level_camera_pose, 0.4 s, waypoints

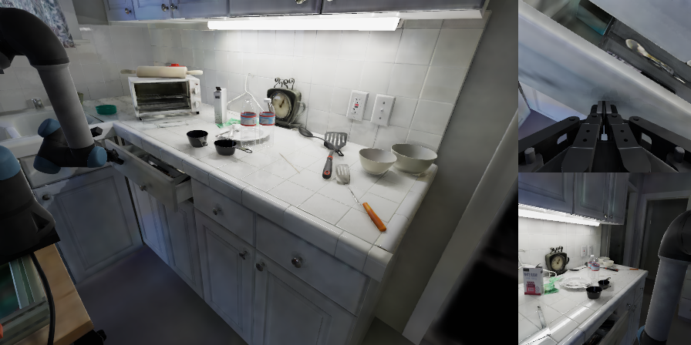R -625 509 1037, 46 71 53, 89 -35 -30, 1. Camera 620, 1 47 88, 100 -2 0
R344627509546571553589465470001

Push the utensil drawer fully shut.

R348627515546571553589465470000
